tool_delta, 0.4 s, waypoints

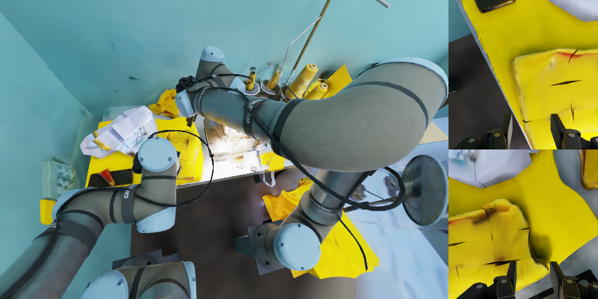R -93 600 485, -30 94 -15, 28 23 93, 42. L -143 613 235, -12 96 25, 23 -21 95, 48. Camera 740, 9 86 50, 99 -10 0

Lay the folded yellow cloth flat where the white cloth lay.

R503505517502496500499 L500500500500500500501
